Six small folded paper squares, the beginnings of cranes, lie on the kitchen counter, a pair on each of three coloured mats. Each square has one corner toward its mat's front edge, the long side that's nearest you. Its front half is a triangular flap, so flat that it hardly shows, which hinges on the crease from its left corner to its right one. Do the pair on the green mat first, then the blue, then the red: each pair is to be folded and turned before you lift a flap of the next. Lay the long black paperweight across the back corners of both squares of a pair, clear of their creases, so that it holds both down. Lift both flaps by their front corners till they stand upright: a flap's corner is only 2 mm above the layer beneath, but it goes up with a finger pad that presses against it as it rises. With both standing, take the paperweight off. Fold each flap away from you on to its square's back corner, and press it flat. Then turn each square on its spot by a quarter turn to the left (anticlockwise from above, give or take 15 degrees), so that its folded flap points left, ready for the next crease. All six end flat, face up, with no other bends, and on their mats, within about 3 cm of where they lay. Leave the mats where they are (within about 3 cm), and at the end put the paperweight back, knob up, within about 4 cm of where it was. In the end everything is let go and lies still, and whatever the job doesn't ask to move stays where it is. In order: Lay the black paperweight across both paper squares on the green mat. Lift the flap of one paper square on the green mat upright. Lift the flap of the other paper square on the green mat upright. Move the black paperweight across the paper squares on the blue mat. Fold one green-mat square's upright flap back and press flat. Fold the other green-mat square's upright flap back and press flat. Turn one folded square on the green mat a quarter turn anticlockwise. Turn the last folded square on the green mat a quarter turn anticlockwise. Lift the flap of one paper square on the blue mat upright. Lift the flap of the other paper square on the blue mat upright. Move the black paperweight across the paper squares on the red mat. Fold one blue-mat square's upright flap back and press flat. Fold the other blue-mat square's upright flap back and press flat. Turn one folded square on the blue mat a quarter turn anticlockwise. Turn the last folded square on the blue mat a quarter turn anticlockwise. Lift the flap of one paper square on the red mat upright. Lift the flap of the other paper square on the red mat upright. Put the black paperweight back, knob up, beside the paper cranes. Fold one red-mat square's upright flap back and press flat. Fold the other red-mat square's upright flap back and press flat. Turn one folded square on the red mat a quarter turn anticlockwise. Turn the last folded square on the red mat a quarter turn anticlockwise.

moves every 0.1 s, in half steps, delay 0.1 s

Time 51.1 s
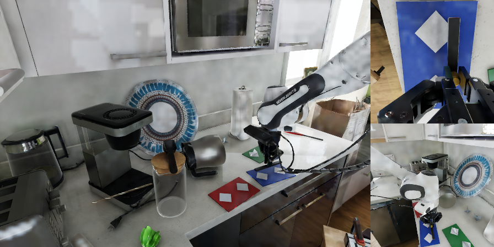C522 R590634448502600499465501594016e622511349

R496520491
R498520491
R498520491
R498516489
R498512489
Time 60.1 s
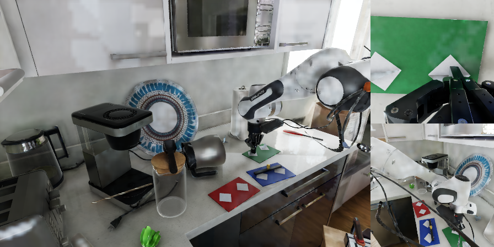C522 R585640483502600498421500439000e610528377

R493514521
R493514521
R493514521
R493514521
R494512519
R495508515
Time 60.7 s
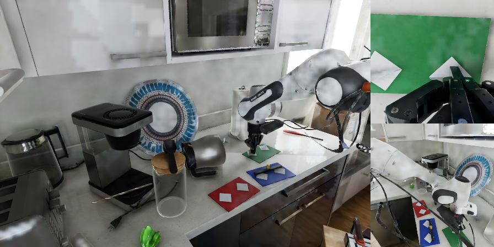C522 R585641484501600499421500439000e609529377

R495504511
R496502507
R499502504
hold
hold
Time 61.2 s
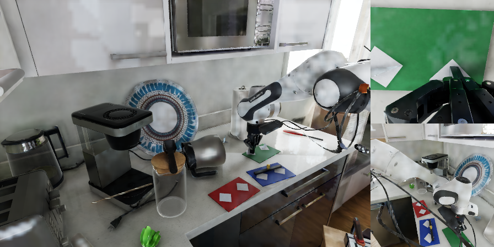C522 R584642486500600500420500439000e609530378

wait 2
R500494498
R500484500
R504470499500498500500
R509456496500496500500
R512448492
R514442485
R513446480
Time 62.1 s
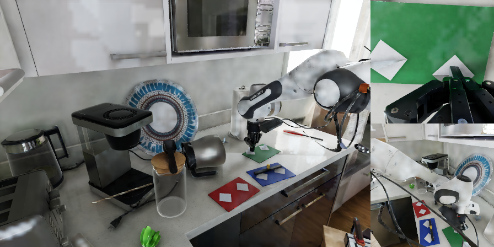C522 R585639488500600501421500438000e609530378

R511454480
R509464479
R508474481
R508478481
R508480481
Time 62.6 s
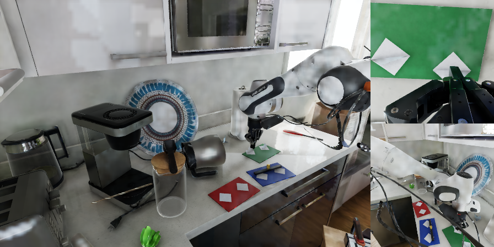C522 R585635488499600501422500438000e610528377

R508480481
R508480483
R509484488
R506492491
R506500493
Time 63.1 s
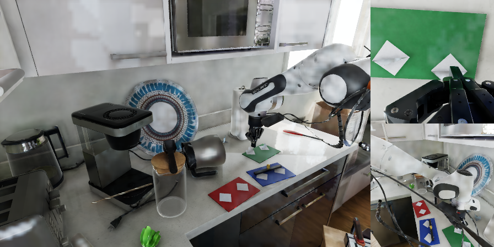C522 R585632486499600500422499438000e611527376

R503506495
R503508497
R500504498
hold
R497500503
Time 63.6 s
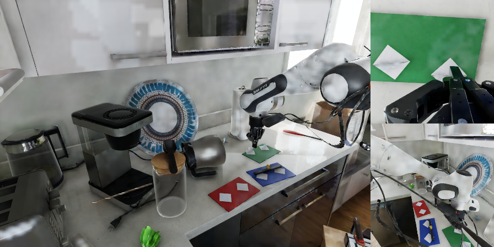C522 R586633485500600499422500437000e611527375

R497498503
R497500503
R499500504
R499500504
hold
hold
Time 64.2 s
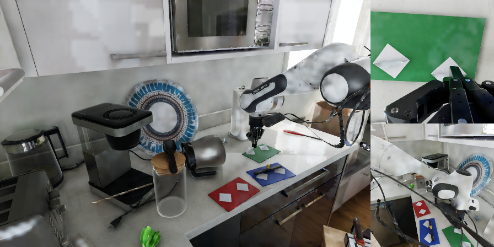C522 R586632485500600500422500437000e611526375

hold
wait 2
R492500510
R484500519500502500500
R477504530
R471508541
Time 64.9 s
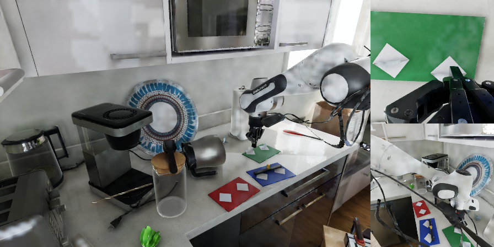C522 R585632485500600500421500438000e611527375

R472516543
R477524540
R478528536
R480528535
R479528532
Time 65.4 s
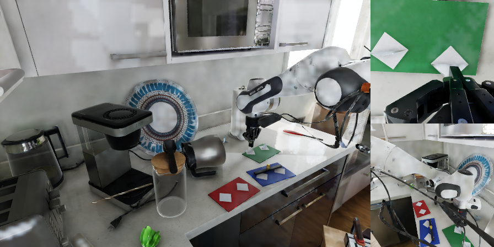C522 R583634489501600501421501438000e609529378

R479530530
R482532527
R485532523
R488530518
R488528516
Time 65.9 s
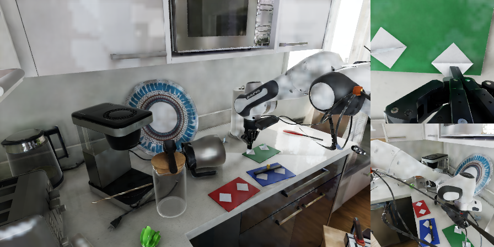C522 R582638491502600501421502438000e608532380

R489522514
R492520510
R495518505
R498516502
R498514502
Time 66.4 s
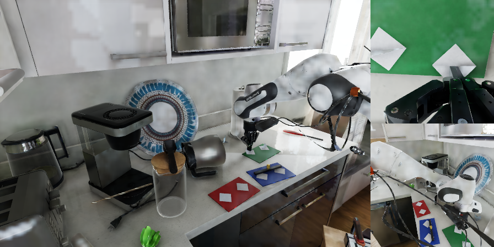C522 R582640491502600501421502438000e607533381

R495512503
R495510503
R495508503
R495508505
R497508505
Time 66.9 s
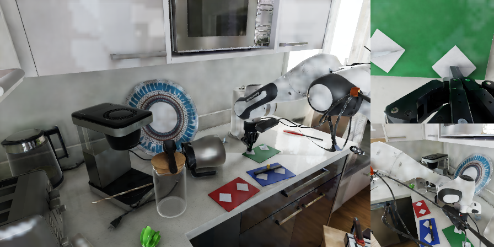C522 R582641491501600500421501439000e607533381

R497506505
R497504505
R497504505
R497504503
R497504503
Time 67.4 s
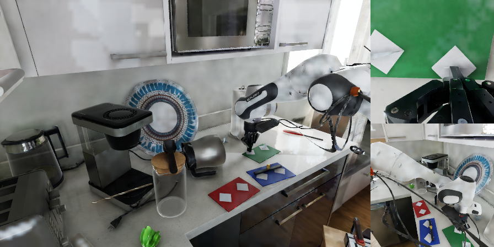C522 R582641491500600500421500439000e608533381

R497504503
R497504503
R499504504
hold
hold
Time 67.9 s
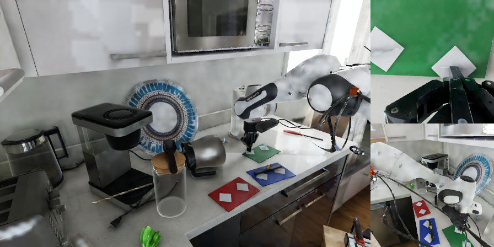C522 R581641491500600500421500438000e608533382

hold
R502504498
R502504498
R500494498
R500484500
R500468500
R502454498
R511440498
R519430496
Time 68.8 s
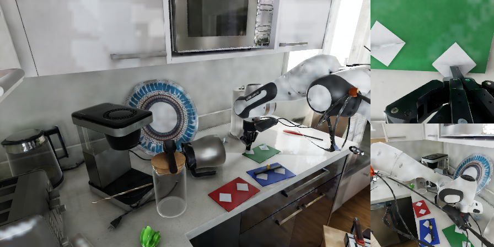C522 R581640493500600501421500438000e608534382

R556434498
R588442501496504499500
R625454507497504497500
R645464509497506497500
R626474505496504499500
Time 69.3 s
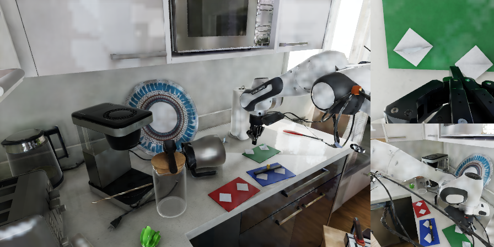C522 R592634497500600502420501439000e611533382

R597478499
R551482491
R519486486
R502486482
R498486483
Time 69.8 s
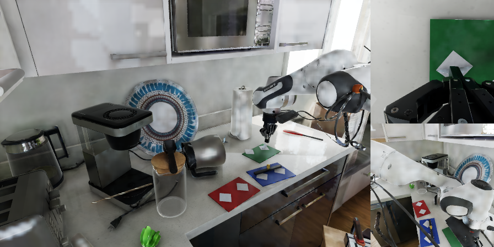C522 R607634499499600502420500441000e616532384

R500486484
R500484484
R501484484
R501484484
R501484486
R503482488
R502484490
R504490493
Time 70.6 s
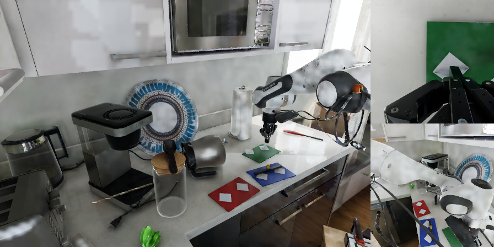C522 R607633498500600500420500440000e616532383

R503496495
R503502497
R501506496
R501506496
R500506498
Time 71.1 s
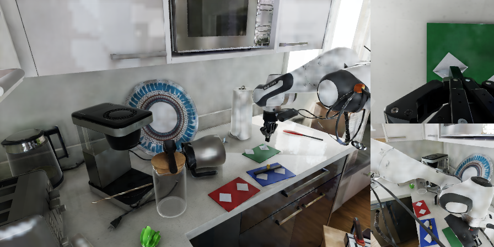C522 R607631497500600500420500440000e616531382

hold
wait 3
R494506507
R489510512
R486516519
R480520524
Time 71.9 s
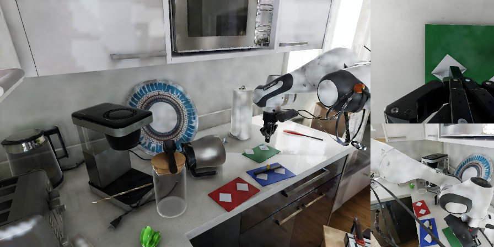C522 R607632497500600499420499440000e616532382

R479524530
R477524538
R476524544
R474526545
R476530544
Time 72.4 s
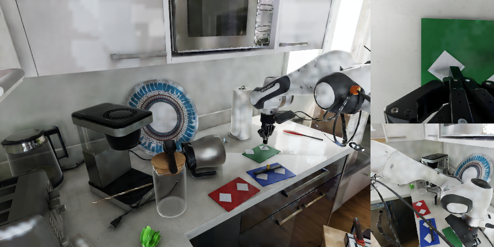C522 R604634498500600499421499439000e615533384

R479536540
R484536533
R492538527
R494534525
R495526523
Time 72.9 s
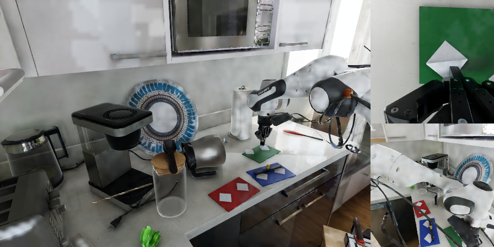C522 R602638500500600499421500439000e614536387

R498520520
R501516515
R503514513
R503512513
R504512511
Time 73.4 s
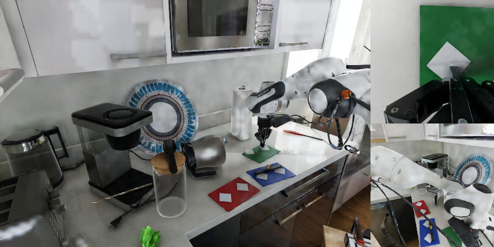C522 R602640501501600499421500439000e613537387

R502512511
R501512513
R499510512
R499510512
R500510510
R500508508
R498504508
R497502505
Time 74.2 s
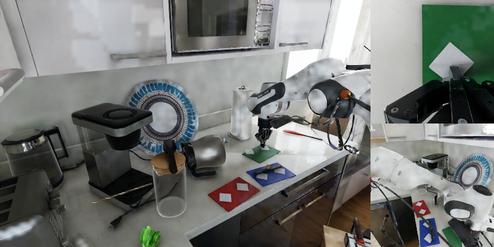C522 R603642501500600500420500440000e614538388

R497502505
R497502505
R497502503
R497502503
hold
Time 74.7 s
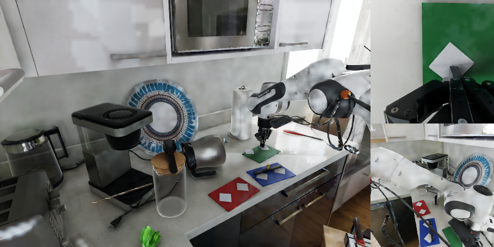C522 R603642502500600500420500441000e614538388

hold
hold
hold
R503502497
R503502497
R503480495498502500540
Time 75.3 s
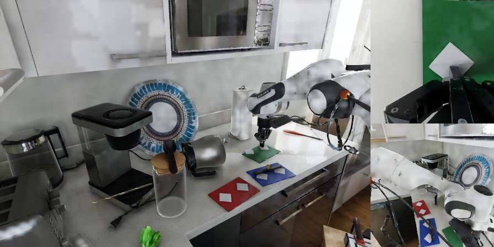C522 R602642502500600500420500441000e614538388

R506460493498500500540
R508462492498510500540
R508464490498520500540
R514468485498548500540
R517472479498570500537
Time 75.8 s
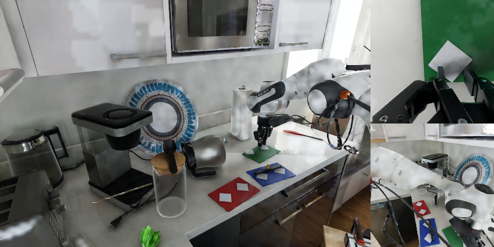C522 R603640503499600500416500446036e614538388

R518476475498586500528
R517480471498592500518
R511498470498576500509
R509512469498556500500
R506518473498534500500
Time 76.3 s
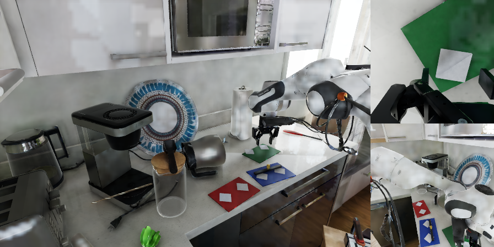C522 R605640502500600500400500493069e613538388

R506518481500518500500
R505508487502508500500
R504498491
R504492491
R504492491
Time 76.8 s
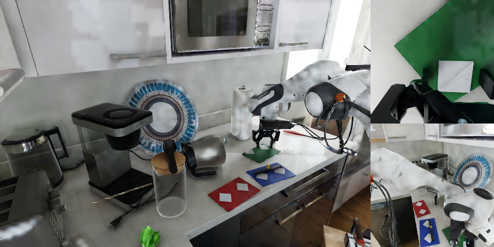C522 R605644500500600498400500503069e612539388

R504492491
R504492491
R505492489
R505492489
R505492489
R502492490
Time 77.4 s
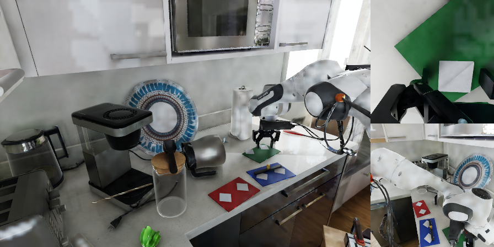C522 R606644500501600500400501504069e611538387

R499492494
R496492499
R496494501
R497498503
hold
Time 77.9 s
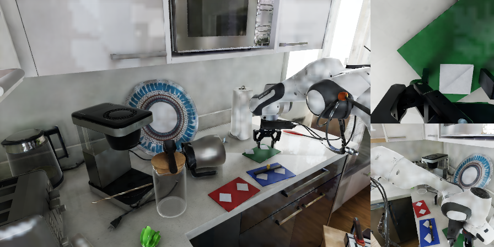C522 R606643499500600500400500504069e611537386

hold
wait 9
R502502502500500500474
R502502502500500500474
R500502502500500500477
R500500502500500500488
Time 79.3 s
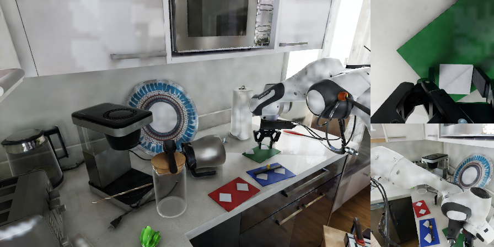C522 R606643499500600500400500504050e611537386

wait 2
R502492502
R502482502
R504478501500472500500
R505474497500444500500
R508478492498408500500
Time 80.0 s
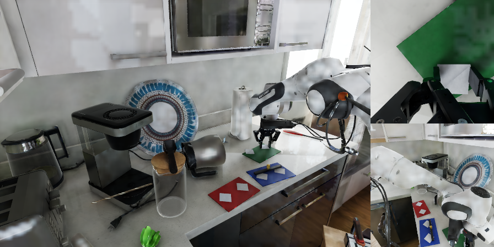C522 R606642500500600500400500497043e612537386

R511480486498384500500
R510482484498370500500
R510484484498362500500
R506488481498364500500
R504494480500366500500
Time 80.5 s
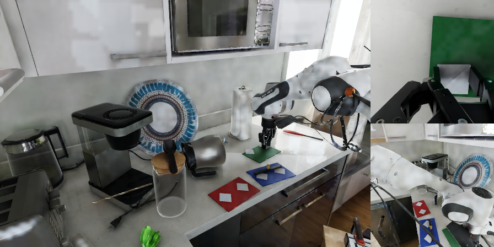C522 R607641500500600500428500430043e616536387

R502500480500390500500
R502506480500412500500
R502502480500444498500
R500498484502468498500
R500498484502484498500
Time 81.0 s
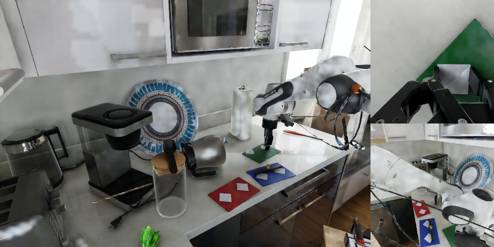C522 R608643500499600499480499402043e619536387

R498498483502492498500
R498498483
R498498483
R500498484
R499498485
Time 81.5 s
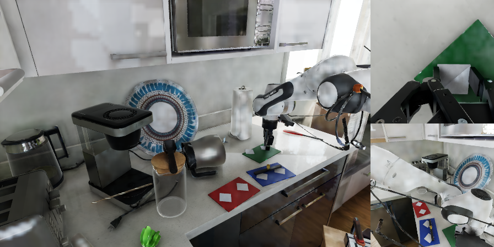C522 R608643499500600500484500401043e619535387

R502498490
R503498497
hold
R501498504
R501498506
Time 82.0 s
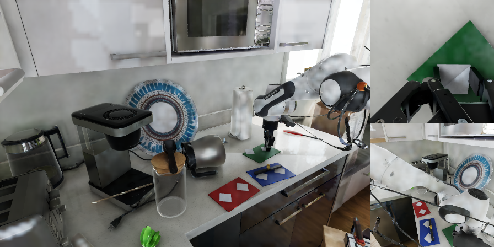C522 R608643497500600500485500401043e620534385

R501498506
R501498506
R501498504
R501498504
R501498504
R501498504
R501498504
R499498504
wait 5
R500502500498500500526
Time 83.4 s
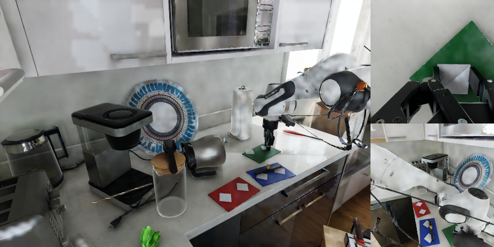C522 R608642498500600501485501401043e620534385

R500502500498500500526
R500494500498500500522
R500486500498500500513
R493486496498512500500
R487488493498522500500
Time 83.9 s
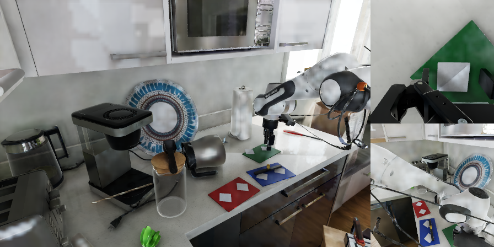C522 R608641498500600501484501401069e619534385

R470494487498554500500
R453496480498580502500
R436496474498608502500
R423496469499624504500
R419498466499634504500
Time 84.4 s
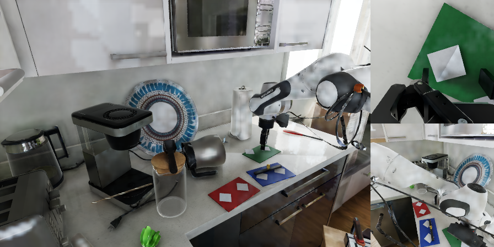C522 R601640497501600501447501415069e616533384

R422500464499640504500
R429502462497636503500
R435502461497632503500
R450510467497608503500
R463516471497586503500
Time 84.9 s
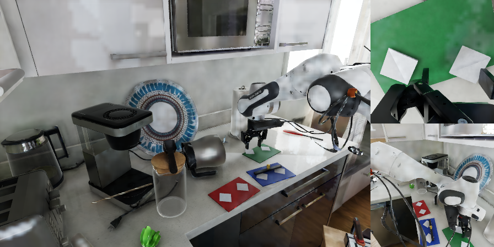C522 R586639493501600501402501481069e608533382

R482524478497556503500
R496528483497534503500
R503524486497520503500
R504518491499512504500
R502512492499510504500
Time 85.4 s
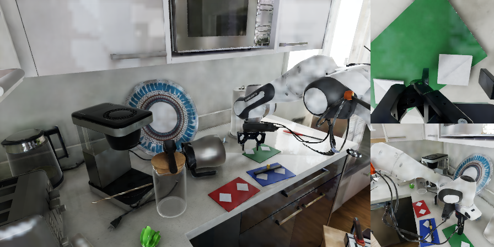C522 R583641491502600500400502508069e605534381

R500510492499508504500
R498510491499506504500
R498510491500506502500
R500508492
R499506496
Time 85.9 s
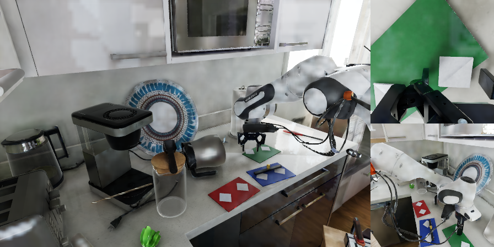C522 R583642490501600499401501511069e605534381

hold
hold
hold
hold
hold
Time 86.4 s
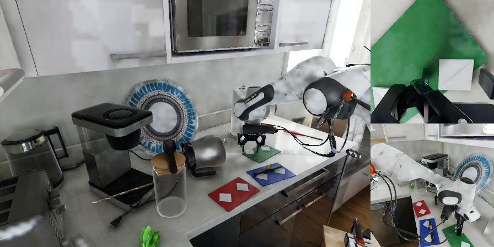C522 R583643490501600500401501512069e605534381

hold
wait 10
R502500498500500500474
R500500498500500500474
R500500498500500500477
R500500498500500500488
